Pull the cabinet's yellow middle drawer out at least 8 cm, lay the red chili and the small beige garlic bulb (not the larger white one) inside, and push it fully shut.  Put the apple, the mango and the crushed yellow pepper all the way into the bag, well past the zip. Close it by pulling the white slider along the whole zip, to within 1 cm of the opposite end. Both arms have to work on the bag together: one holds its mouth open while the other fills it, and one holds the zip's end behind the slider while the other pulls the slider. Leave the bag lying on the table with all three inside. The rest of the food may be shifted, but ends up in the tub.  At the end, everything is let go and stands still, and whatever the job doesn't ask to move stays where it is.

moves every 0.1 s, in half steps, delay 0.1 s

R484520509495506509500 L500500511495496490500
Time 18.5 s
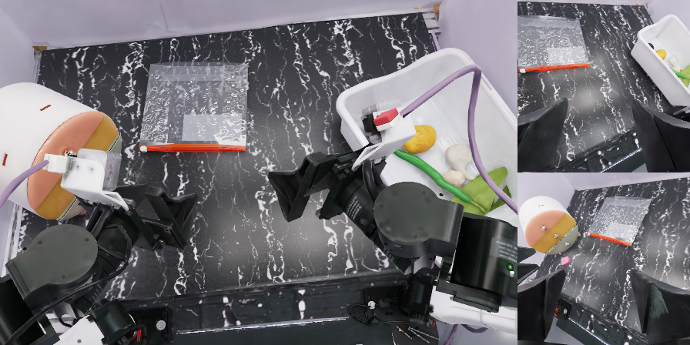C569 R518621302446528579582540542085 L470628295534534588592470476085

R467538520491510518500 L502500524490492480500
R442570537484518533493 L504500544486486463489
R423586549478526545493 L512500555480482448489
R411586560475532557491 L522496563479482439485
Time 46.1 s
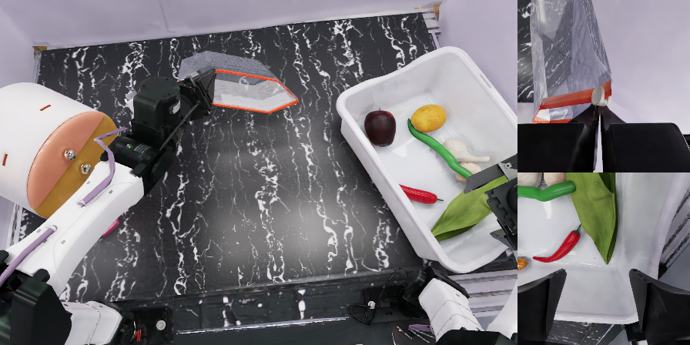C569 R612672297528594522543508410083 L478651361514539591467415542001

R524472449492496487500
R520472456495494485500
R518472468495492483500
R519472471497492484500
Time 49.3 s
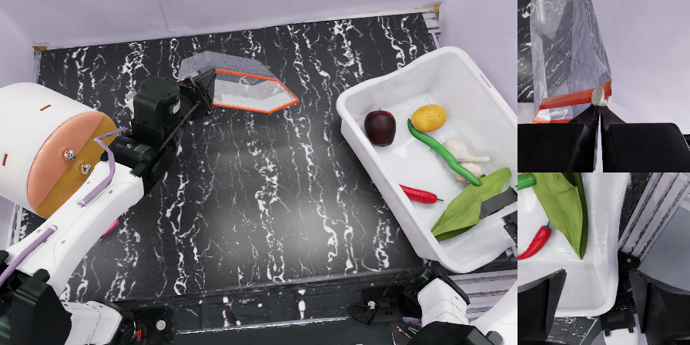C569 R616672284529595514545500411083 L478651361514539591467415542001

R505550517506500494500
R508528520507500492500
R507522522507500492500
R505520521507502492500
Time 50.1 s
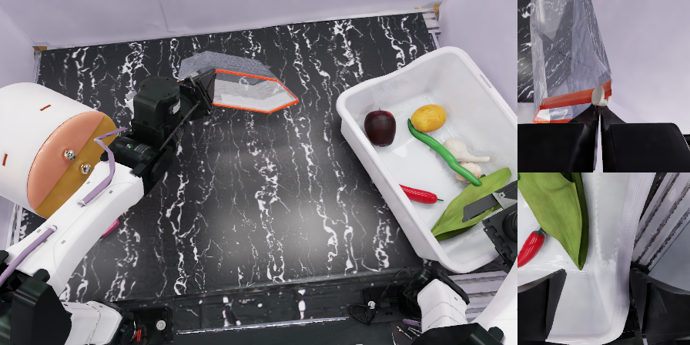C569 R615683286529595515545500411083 L478651361514539591467415542001

R503506522
R503506522
R501506520
R503502516
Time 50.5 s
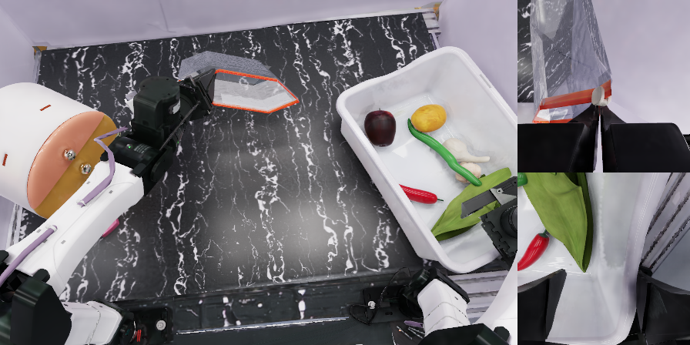C569 R615683288530594515545500411083 L478651361514539591467415542001

R503500516505502498500
R502500518505502498500
R502500518505500498500
R502500518505500498500
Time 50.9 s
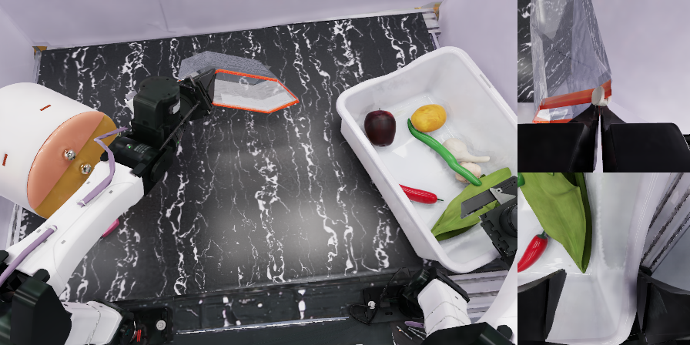C569 R615683288530594513544498410083 L478651361514539591467415542001

R503500516507500498500
R502498513507500498500
R502500511
R501500509
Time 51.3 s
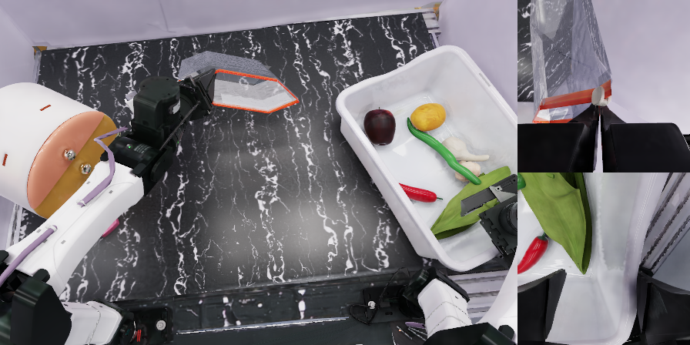C569 R616683289531594514544499410084 L478651361514539591467415542001

R500500506
hold
hold
hold
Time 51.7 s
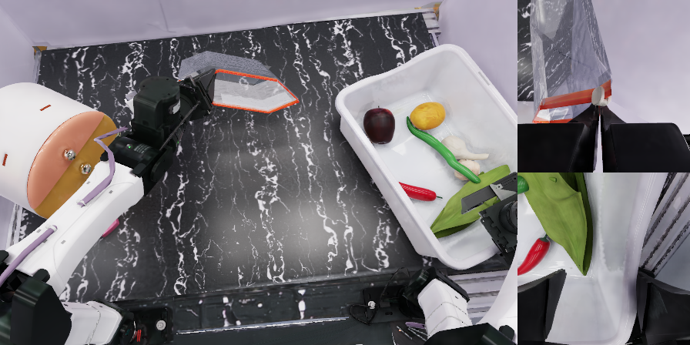C569 R616683290532593515544500410084 L478651361514539591467415542001

R499502497
R499502497
R497502497
R499502497
R499502497
R499502497
R497502503
R497502508
R497500508
R500500506
R503490497
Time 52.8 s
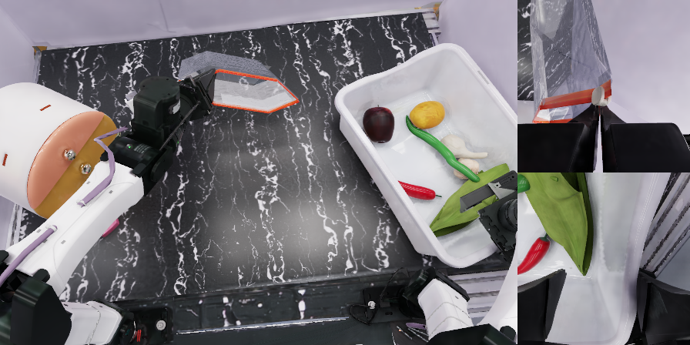C569 R616683291532593516545500411084 L478651361514539591467415542001

R506480489
R506450489
R504418489
R499398508501500496500
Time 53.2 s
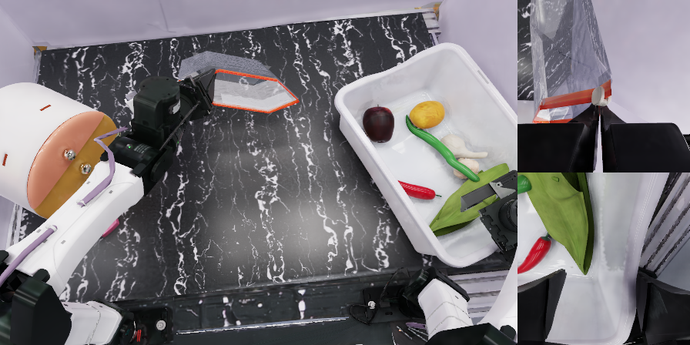C569 R616681292531593517545502411084 L478651361514539591467415542001

R491398524502498494500
R478434545505498493500
R470464555505500491500
R475486553504504489500
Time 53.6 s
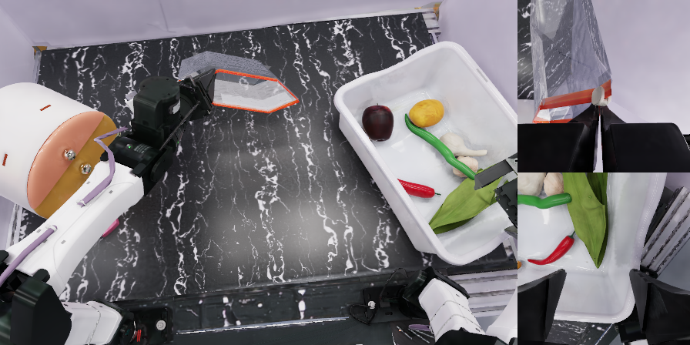C569 R615667300534590526550507413084 L478651361514539591467415542001

R487488561508508484500
R497486573514510479500
R502482579517512476500
R504484584519512475500
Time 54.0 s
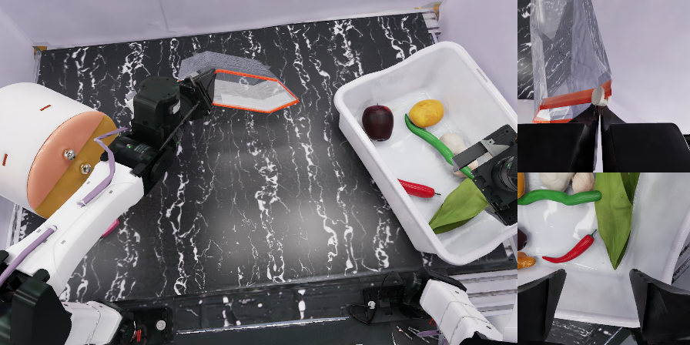C569 R608668310535588531554508416084 L478651361514539591467415542001

R506486589522512474500
R509488588522510474500
R511496589522510474500
R511502589521510476500
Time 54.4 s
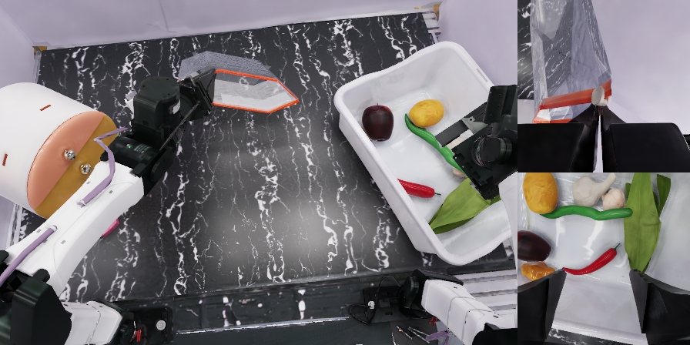C569 R604669323541582540556512418084 L478651361514539591467415542001

R514506575516510478500
R512516572516510478500
R512520574516510478500
R511518565514510479500
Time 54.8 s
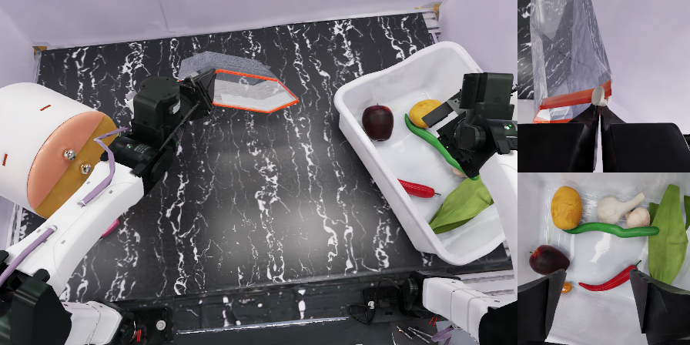C569 R602671336545576547558515420084 L478651361514539591467415542001

R511522572514508479500
R513520570516508480500
R512520568516508480500
R513518560514508479500
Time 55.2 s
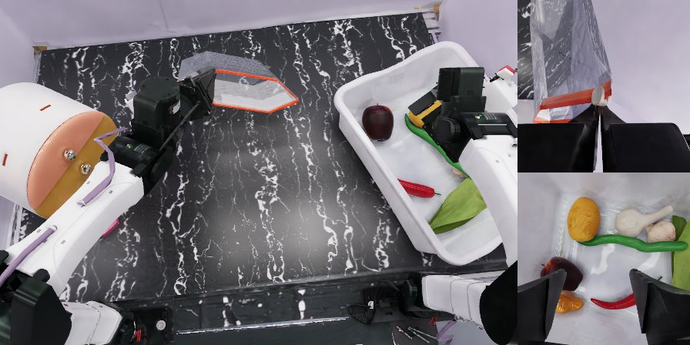C569 R600676347548571552560517421084 L478651361514539591467415542001

R514510550513508481500
R516506540510510483500
R518504532508510484500
R517504523505508485500
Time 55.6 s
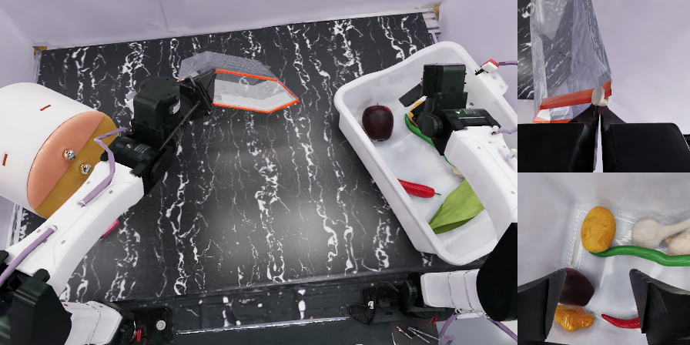C569 R599680355551565556561519423084 L478651361514539591467415542001

R518500515505508487500
R519498511504508489500
R517502510502508488500
R517508510498508487500
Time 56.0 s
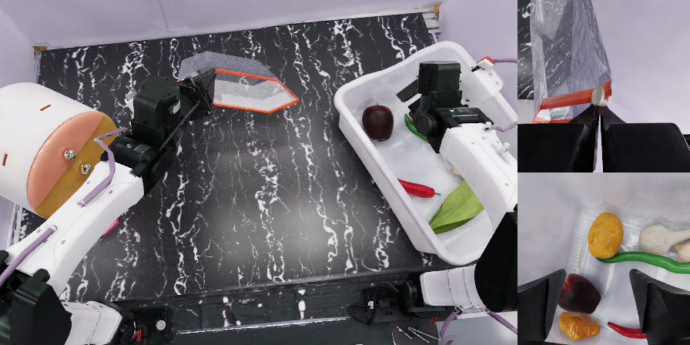C569 R599680358552562558561521423084 L478651361514539591467415542001

R516510510498508487500
R516506508498508487500
R518498504500508487500
R519496500500508489500
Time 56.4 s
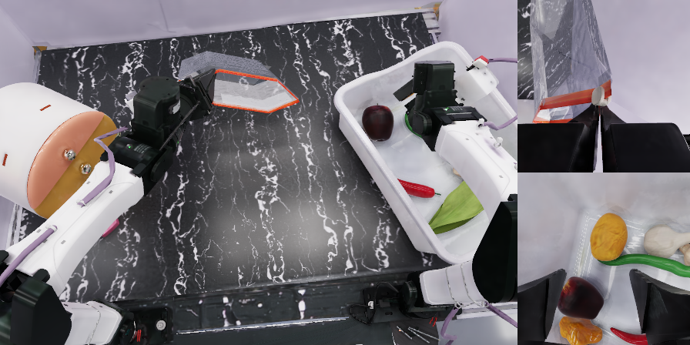C569 R598682360552562559561521423084 L478651361514539591467415542001

R520496497498508489500
R519498494498508489500
R519498494497508490500
R519498494495508490500
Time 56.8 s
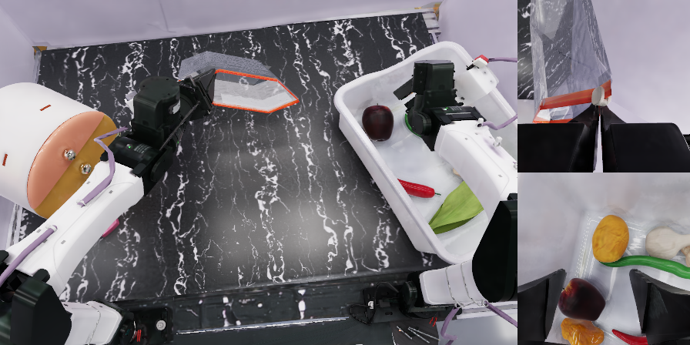C569 R598682361553561559561521423084 L478651361514539591467415542001

R517500493495506490500
R513500494496504492500
R508496496
R503496497
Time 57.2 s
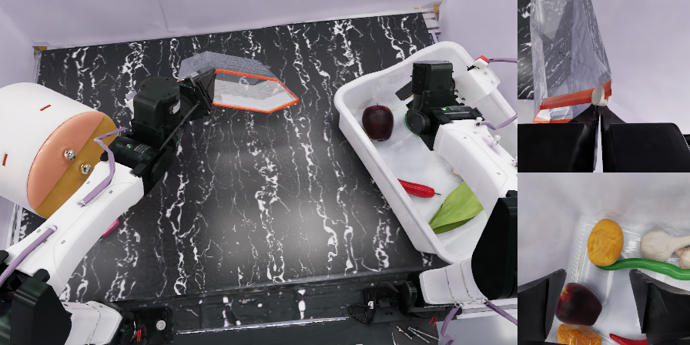C569 R600682360557559557559519422084 L478651361514539591467415542001

R501496498
hold
hold
hold
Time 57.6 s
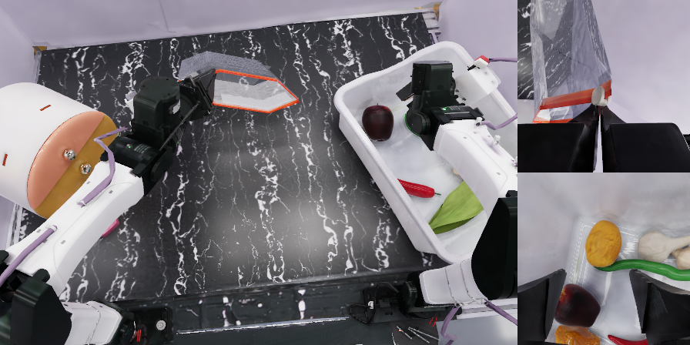C569 R601682360558559556559517421084 L478651361514539591467415542001

R497496501
R497496501
R499494504
R499494504
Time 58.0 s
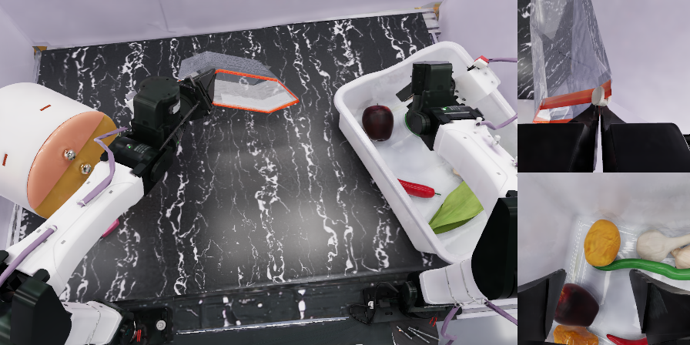C569 R601682360558559556559516421084 L478651361514539591467415542001

R499494504
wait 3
R504514508
R510528514
R521552524
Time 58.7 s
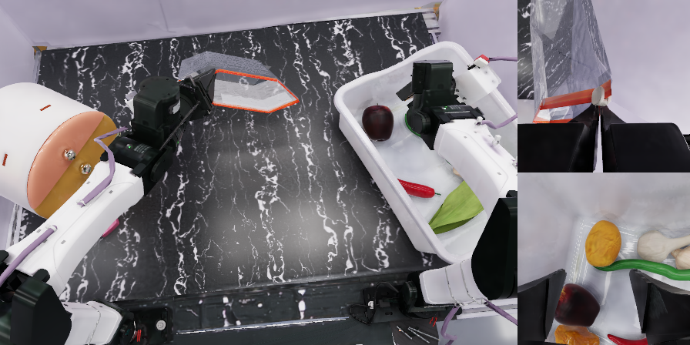C569 R601682360558559556559517421084 L478651361514539591467415542001

R527574533501498503500
R533586533
R531586526
R520560520
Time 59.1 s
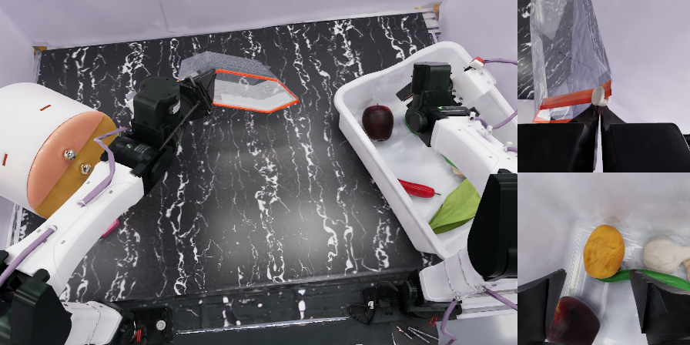C569 R604690364558559556560516421084 L478651361514539591467415542001

R515548518505496504500
R516544514506498502500
R517548510
R514546503
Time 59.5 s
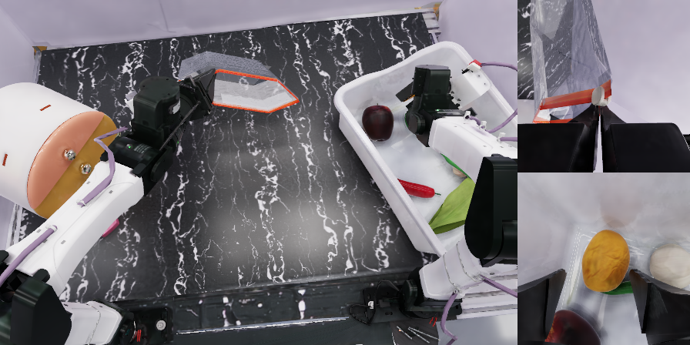C569 R606695368557558558560518422084 L478651361514539591467415542001

R512542502
R512536502
R513540500
R513542498
